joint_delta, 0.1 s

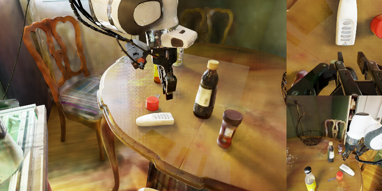R joints 1 8 3 -145 -12 163 26, 496 41 122, 15 -3 -99, 20 98 0, 31. Camera 224 -419 456, 32 78 -55, 93 -37 1

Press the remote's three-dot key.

R503502496501490505509541
